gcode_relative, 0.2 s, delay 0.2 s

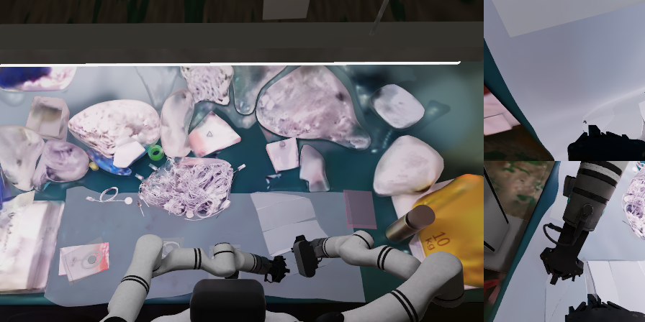R 268 -221 99, 16 37 -92, 94 23 26, 3. L 211 -197 24, 0 -64 -77, 98 -16 13, 0. Camera 24 -42 1283, 44 0 -90, -1 -100 0

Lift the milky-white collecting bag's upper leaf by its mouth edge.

T1 G91 G1 X8.9 Y2.2 Z21.3 A-1.4 B6.1 C-0.2 S0.0
